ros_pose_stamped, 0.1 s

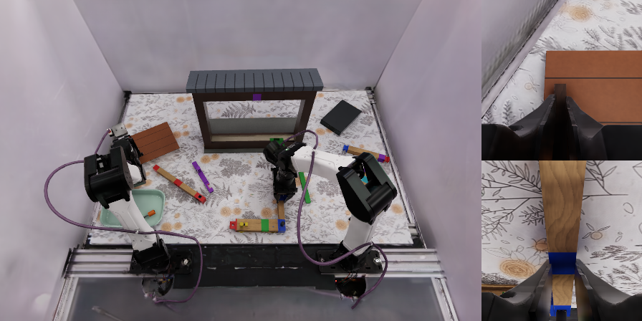R 216 -99 24, 2 6 -100, -1 -100 -6, 20. L 441 495 40, 85 44 -28, 46 -89 0, 11. Camera -179 23 949, 51 2 -86, 0 -100 -2
right_pose: {position: {x: 0.2155, y: -0.0994, z: 0.0243}, orientation: {x: -0.999, y: 0.006, z: -0.009, w: 0.030}}
right_gripper: {position: 0.0200}
left_pose: {position: {x: 0.4413, y: 0.4955, z: 0.0401}, orientation: {x: -0.777, y: -0.190, z: -0.582, w: 0.144}}
left_gripper: {position: 0.0110}

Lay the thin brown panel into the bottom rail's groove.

right_pose: {position: {x: 0.2127, y: -0.1032, z: 0.0183}, orientation: {x: -1.000, y: 0.006, z: -0.001, w: 0.017}}
right_gripper: {position: 0.0000}
left_pose: {position: {x: 0.4431, y: 0.4964, z: 0.0863}, orientation: {x: -0.767, y: -0.190, z: -0.594, w: 0.150}}
left_gripper: {position: 0.0000}
